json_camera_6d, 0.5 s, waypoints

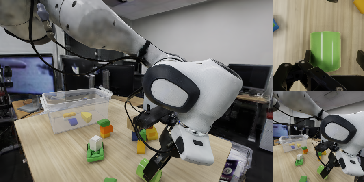R 55 240 405, -33 82 46, 65 -15 74, 82. Camera 356, 5 -97 -23
{"arm": {"position": [0.055, 0.240, 0.405], "rotation": [-0.681, -0.548, 0.486, 0.652, -0.150, 0.743], "gripper": 0.082}}

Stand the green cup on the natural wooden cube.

{"arm": {"position": [0.037, 0.232, 0.399], "rotation": [-0.738, 0.122, 0.664, 0.649, -0.143, 0.747], "gripper": 0.082}}
